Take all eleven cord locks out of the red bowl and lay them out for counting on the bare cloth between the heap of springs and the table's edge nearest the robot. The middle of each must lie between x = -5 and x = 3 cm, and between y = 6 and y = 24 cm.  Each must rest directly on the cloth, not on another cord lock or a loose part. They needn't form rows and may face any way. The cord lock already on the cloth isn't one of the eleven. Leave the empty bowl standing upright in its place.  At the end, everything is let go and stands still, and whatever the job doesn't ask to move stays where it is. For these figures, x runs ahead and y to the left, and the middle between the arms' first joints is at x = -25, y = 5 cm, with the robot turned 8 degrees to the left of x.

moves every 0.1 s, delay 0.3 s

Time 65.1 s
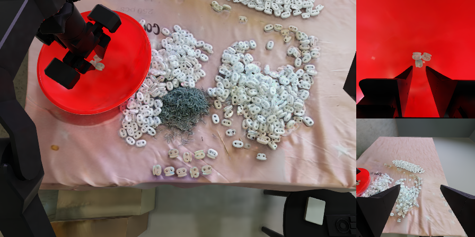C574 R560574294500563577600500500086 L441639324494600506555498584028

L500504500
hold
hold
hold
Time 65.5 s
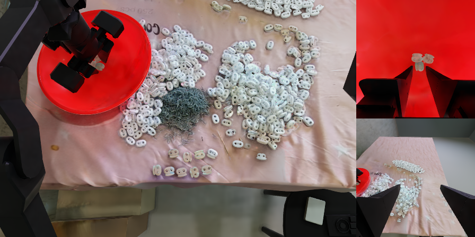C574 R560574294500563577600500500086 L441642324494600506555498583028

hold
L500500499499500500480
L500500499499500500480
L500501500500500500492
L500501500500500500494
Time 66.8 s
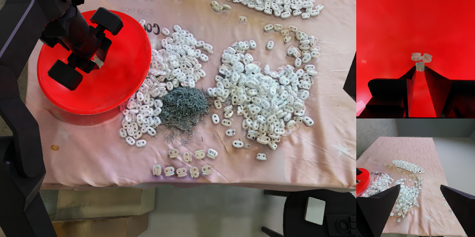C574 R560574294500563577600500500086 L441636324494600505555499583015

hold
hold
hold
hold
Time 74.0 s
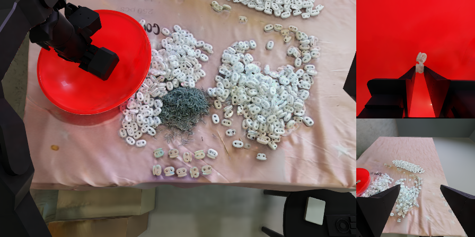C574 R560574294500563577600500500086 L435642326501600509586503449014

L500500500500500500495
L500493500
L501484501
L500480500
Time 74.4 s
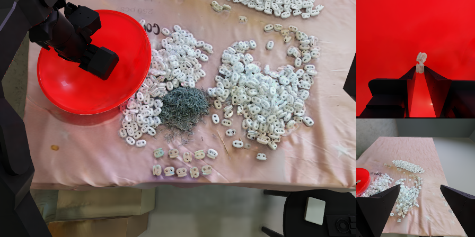C574 R560574294500563577600500500086 L435641326501600509586503449014

L500482500
L500490500
L500496500
hold
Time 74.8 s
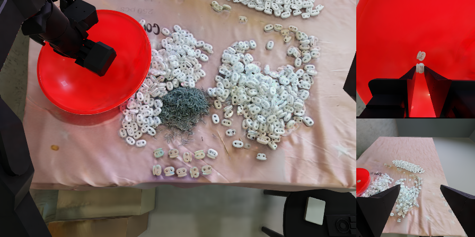C574 R560574294500563577600500500086 L435635326501600509586503449014

hold
L503492495
L505486491
L515477476500505500490
L522474463500510500490
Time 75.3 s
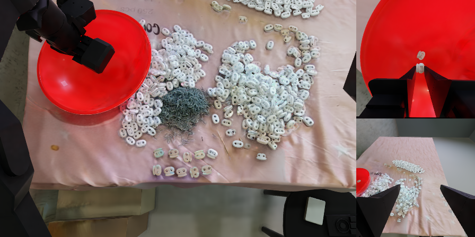C574 R560574294500563577600500500086 L435633326501600509586503449014

L529473451499517500504
L531472447499521500500
L534477444499525500500
L534481443499527500500
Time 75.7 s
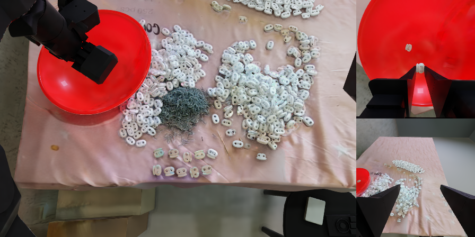C574 R560574294500563577600500500086 L445622310502600508576504435014

L534499443499528500500
L533514444499528500500
L530532448498525500500
L527540454499522500500
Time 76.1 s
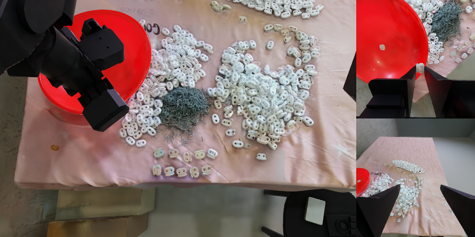C574 R560574294500563577600500500086 L458617288505600506547503412014

L520542464499516499500
L516540472500512499500
L509534484500505500500
L505529493
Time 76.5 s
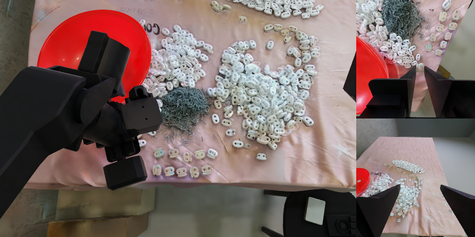C574 R560574294500563577600500500086 L468630272507600503523501403014

L501519499
L501513499
L500506500
L500502500
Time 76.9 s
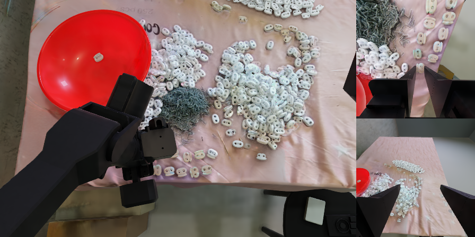C574 R560574294500563577600500500086 L470641268508600503518501402014

hold
hold
L500500500499500500519
L499499499499500500519
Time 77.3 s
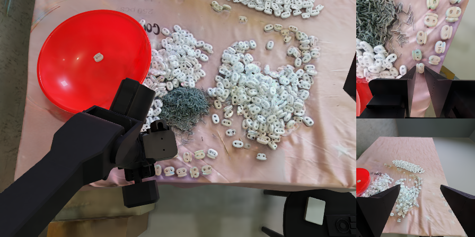C574 R560574294500563577600500500086 L470643268508600503518501402014

L500490500500500500512
L500481501
L495465512501488499500
L490454522501476498500
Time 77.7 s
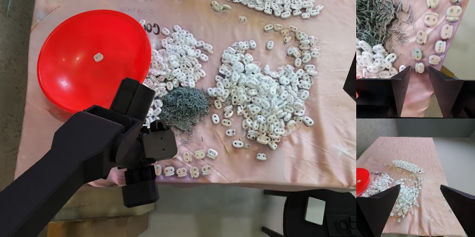C574 R560574294500563577600500500086 L470641268508600503518501402031

L483450536502459497500
L479453543502449496500
L476463548502443496500
L476472550502442496500
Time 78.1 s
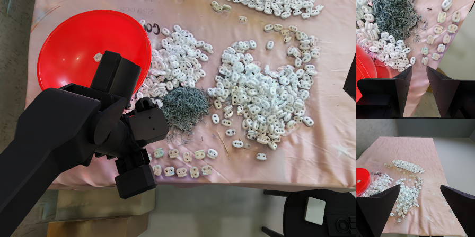C574 R560574294500563577600500500086 L467626275508600506546501411031

L475489552502442496500
L474503553502442496500
L472515555502443496500
L471521557502443496500
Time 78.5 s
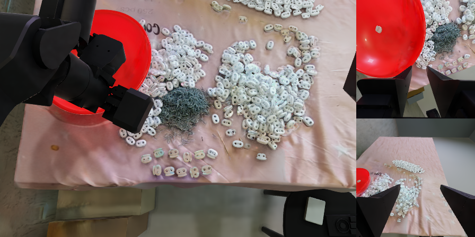C574 R560574294500563577600500500086 L457615295504599513596500473031

L473523553501453497500
L476523549501463498500
L482520538501480499500
L485519530501493499500
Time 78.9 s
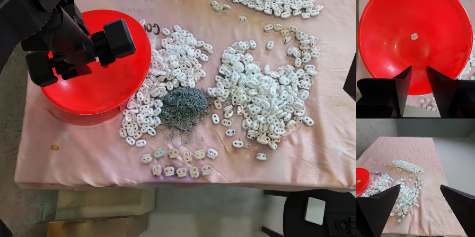C574 R560574294500563577600500500086 L445625320496599515585496552031

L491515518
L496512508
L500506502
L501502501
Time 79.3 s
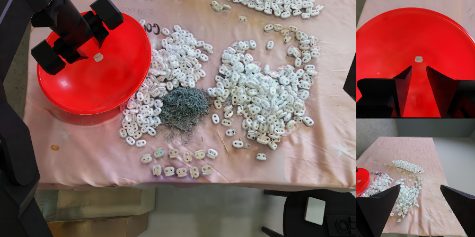C574 R560574294500563577600500500086 L439633330494599515579496562031

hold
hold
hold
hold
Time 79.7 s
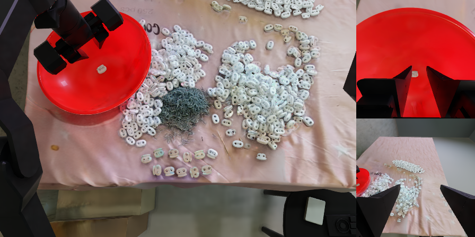C574 R560574294500563577600500500086 L439634330494599515579495562031

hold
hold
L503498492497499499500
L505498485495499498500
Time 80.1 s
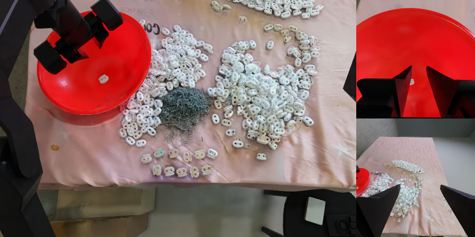C574 R560574294500563577600500500086 L439634330494599515579495562031

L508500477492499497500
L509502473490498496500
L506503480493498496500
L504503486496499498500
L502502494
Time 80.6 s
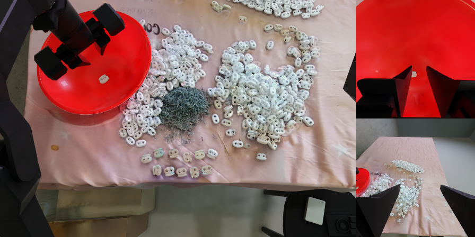C574 R560574294500563577600500500086 L442633323498600505577498563031

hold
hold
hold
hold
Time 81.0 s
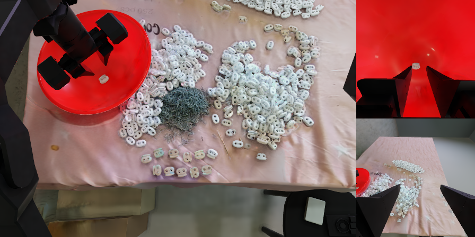C574 R560574294500563577600500500086 L443634319500600501577499564031

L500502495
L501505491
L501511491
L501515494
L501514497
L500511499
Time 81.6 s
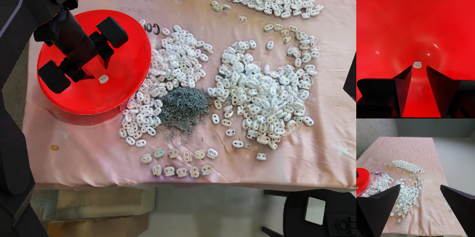C574 R560574294500563577600500500086 L444637316500600501577499564031

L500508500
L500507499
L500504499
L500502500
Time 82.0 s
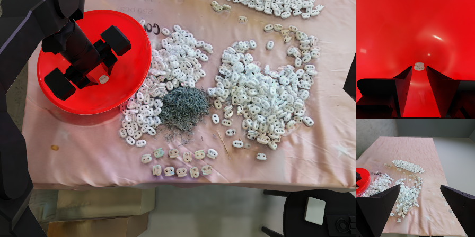C574 R560574294500563577600500500086 L444641316500600502577499564031

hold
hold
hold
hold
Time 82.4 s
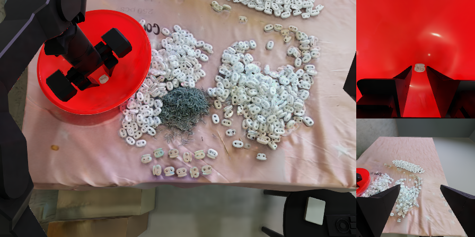C574 R560574294500563577600500500086 L444642316500600502577499564031

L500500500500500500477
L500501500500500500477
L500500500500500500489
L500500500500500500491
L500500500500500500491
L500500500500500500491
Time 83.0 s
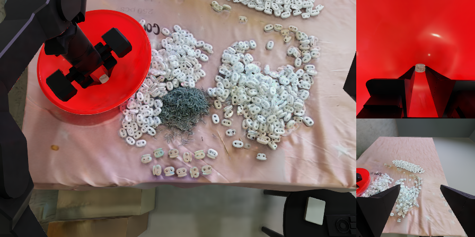C574 R560574294500563577600500500086 L444642316500600502577499564018

L500492500
L500484499
L500480500
L500480501
L500489500
L500497500
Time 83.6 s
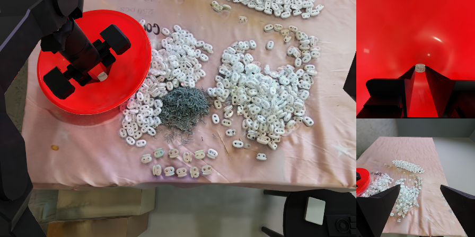C574 R560574294500563577600500500086 L444637316500600501577499564018

hold
hold
hold
hold
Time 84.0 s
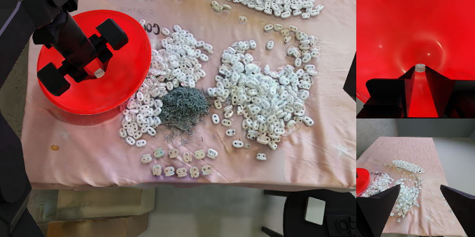C574 R560574294500563577600500500086 L444634316500600502577499564018

L502491496
L503483493
L509471478500516500490
L513464466500531501490
L517465456499546502490
L519469453500554502490
L519483452500558502490
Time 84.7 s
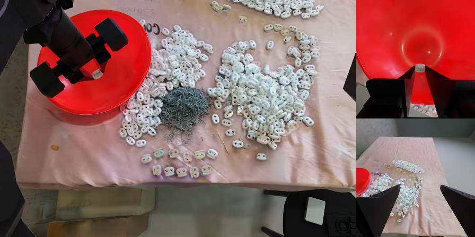C574 R560574294500563577600500500086 L448622306500600502592499540018

L520494452500559502490
L518509453499558502490
L518519456500557501490
L517531456500557501490
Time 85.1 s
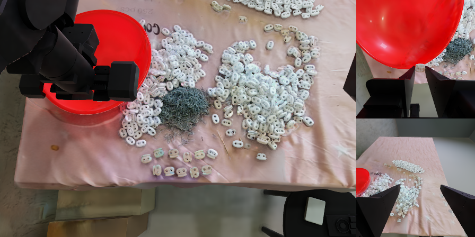C574 R560574294500563577600500500086 L455616287501600502593500463018

L517536457500557502490
L515539463500546502490
L512539470500535501490
L506534483500517500490
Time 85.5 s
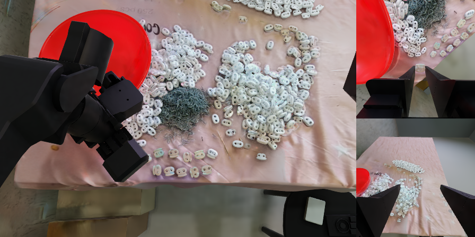C574 R560574294500563577600500500086 L462628269501600501539501408018

L504529492500505500490
L502520498
L500513499
L500505500
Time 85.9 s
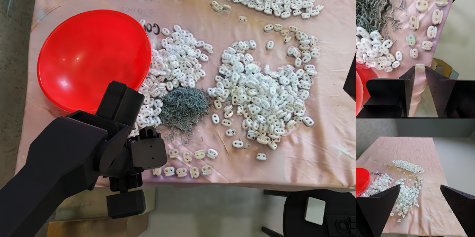C574 R560574294500563577600500500086 L465641263501600501518501402018

L500502500
hold
hold
L500500499500500500514
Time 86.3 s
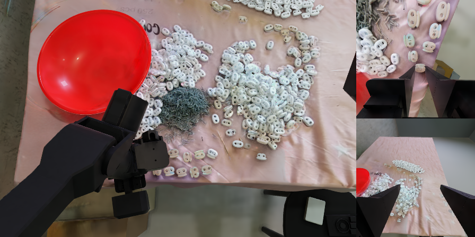C574 R560574294500563577600500500086 L465643263501600501518501402018

L500500499500500500513
L500493499500500500510
L500484500
L503471502500493499500
